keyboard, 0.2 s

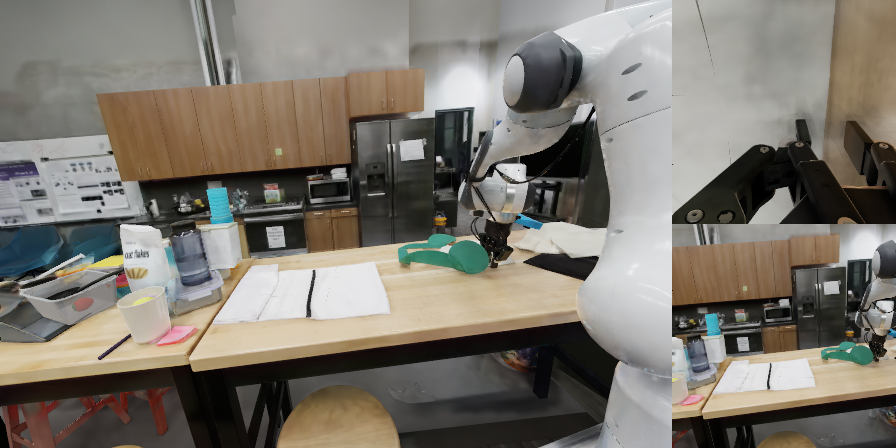R 515 393 790, -3 99 13, 5 13 -99, 33. Camera 411, -2 25 97, 100 9 0

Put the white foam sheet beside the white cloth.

> x33
